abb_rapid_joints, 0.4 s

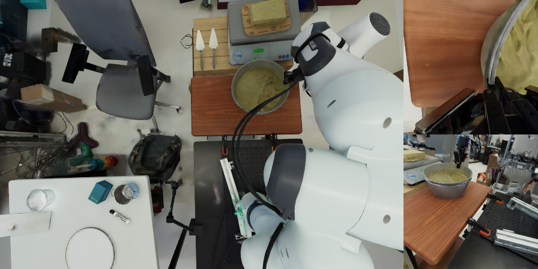R joints 16 33 -36 -106 37 125 -46, 604 -140 125, 0 21 -98, -11 97 20, 5. Camera 298 204 844, 8 8 -99, 0 -100 -8
MoveAbsJ [15.8,32.5,-36.0,-106.4,36.6,124.9,-46.2], vmax, fine, tool0;
g_MoveTo 5.0;

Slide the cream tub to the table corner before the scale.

MoveAbsJ [9.7,39.1,-37.5,-97.4,37.2,119.2,-50.9], vmax, fine, tool0;
g_MoveTo 0.0;
